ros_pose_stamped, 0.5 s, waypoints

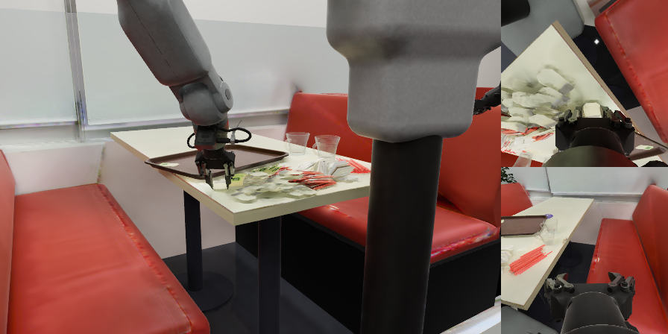R 300 -453 137, 76 30 -57, 38 -93 2, 89. L 303 297 13, 53 -25 -81, 43 90 0, 39. Camera -617 567 288, 91 -35 -23, -36 -93 -1
right_pose: {position: {x: 0.2996, y: -0.4526, z: 0.1366}, orientation: {x: -0.869, y: -0.174, z: -0.456, w: 0.082}}
right_gripper: {position: 0.0894}
left_pose: {position: {x: 0.3027, y: 0.2974, z: 0.0128}, orientation: {x: 0.209, y: 0.928, z: -0.067, w: 0.301}}
left_gripper: {position: 0.0386}

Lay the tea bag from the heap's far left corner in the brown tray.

left_pose: {position: {x: 0.2947, y: 0.3075, z: 0.0443}, orientation: {x: 0.205, y: 0.929, z: -0.066, w: 0.302}}
left_gripper: {position: 0.0316}
